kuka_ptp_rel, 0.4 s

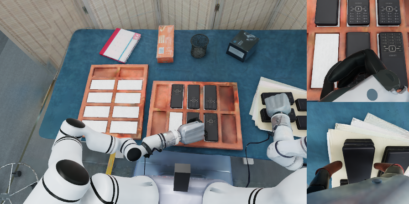R joints 45 -84 -11 -98 -23 82 -62, 367 -388 47, 1 -26 -97, 100 3 0, 64, tips -6 81 134, -13 138 147, -18 83 83, -33 84 73, -48 86 62. L joints -40 -112 -11 -85 88 33 88, 291 -44 38, 44 -1 -90, -2 -100 0, 66, tips 12 82 131, 27 138 147, 33 80 94, 46 78 77, 62 74 66. Camera 3 2 889, 43 15 -89, 9 -99 -12

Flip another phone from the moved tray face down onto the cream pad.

R: PTP_REL {A1 0.56, A2 3.05, A3 0.54, A4 -4.24, A5 0.01, A6 0.72, A7 0.55}
R: GRIP(72.9)
L: PTP_REL {A1 -0.06, A2 -0.07, A3 0.07, A4 0.27, A5 0.31, A6 0.11, A7 -0.52}
L: GRIP(32.4)
L: SET_thumb({thumb_x -0.8, thumb_y 3.8, thumb_z -3.6})
L: SET_index({index_x 0.1, index_y -5.6, index_z -0.4})
